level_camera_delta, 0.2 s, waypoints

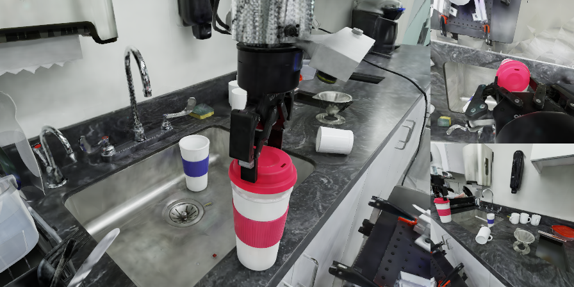R 62 220 333, 0 100 -2, -54 -1 -84, 81. Camera 410, -1 49 87, 100 2 0

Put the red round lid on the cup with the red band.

R502501501501500500461
